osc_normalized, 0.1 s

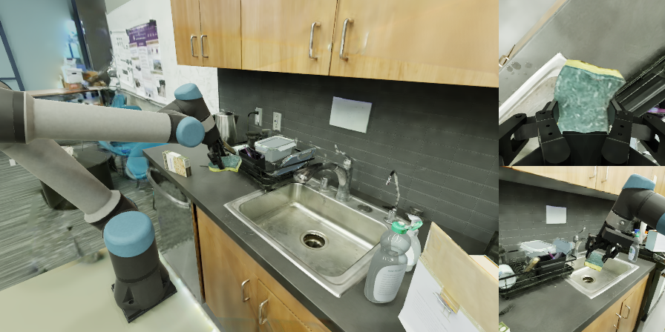R 389 108 330, 42 -1 -91, 67 68 30, 56. Camera -130 -598 695, 62 67 -41, 73 -68 0

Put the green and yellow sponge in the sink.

[-0.024, -0.072, 0.048, 0.013, -0.023, -0.028, 0.64]
